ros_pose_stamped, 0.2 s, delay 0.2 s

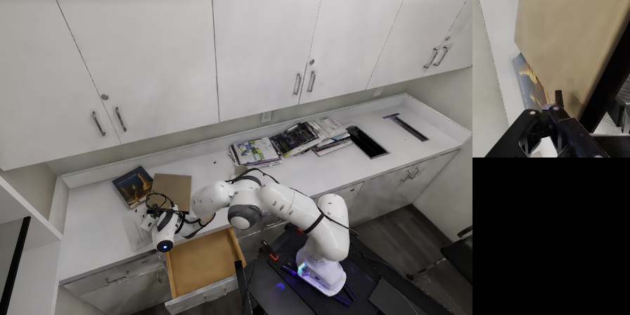R 742 402 46, 87 -23 -43, -38 21 -90, 49. Camera -100 558 1185, 53 -47 -71, -67 -75 0
pose: {position: {x: 0.7418, y: 0.4016, z: 0.0457}, orientation: {x: -0.478, y: 0.696, z: -0.407, w: 0.348}}
gripper: {position: 0.0495}

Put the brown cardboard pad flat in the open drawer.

pose: {position: {x: 0.7451, y: 0.4032, z: 0.0421}, orientation: {x: -0.484, y: 0.695, z: -0.403, w: 0.345}}
gripper: {position: 0.0493}
